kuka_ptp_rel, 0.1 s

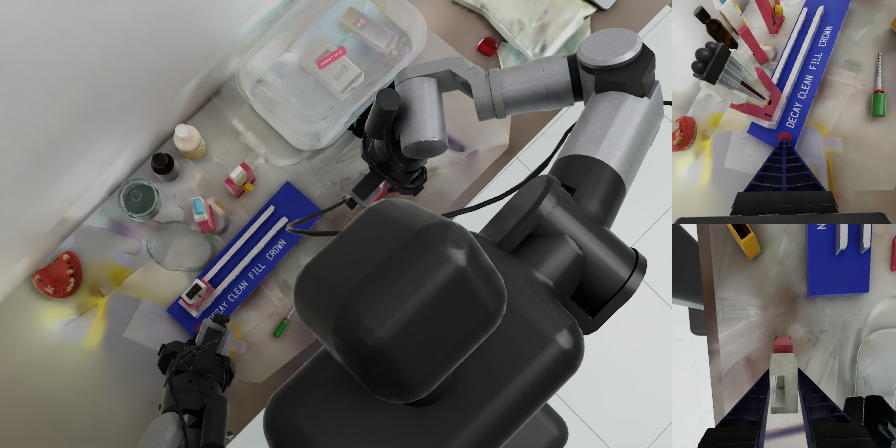R joints -26 -67 49 -116 -62 64 -133, 249 -228 39, -1 26 -97, 100 5 0, 35. L joints -10 67 -61 -120 -9 28 62, 274 168 28, 51 -44 -74, -83 -46 -30, 0. Camera 55 67 1439, 14 -13 -98, -69 -72 0

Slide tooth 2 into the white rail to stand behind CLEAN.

R: PTP_REL {A1 0.01, A2 0.24, A3 0.12, A4 0.24, A5 0.16, A6 -0.01, A7 0.06}
R: GRIP(35.9)
